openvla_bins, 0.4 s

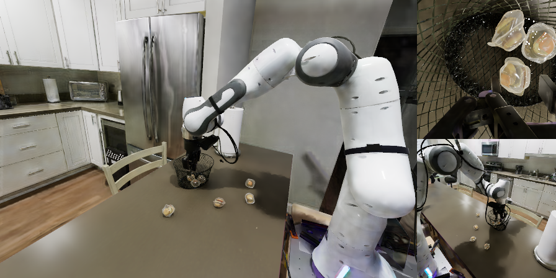R -80 153 834, -5 95 32, -40 28 -87, 44. Camera 483, 7 -94 -33

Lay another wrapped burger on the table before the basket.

127 135 131 128 128 128 127
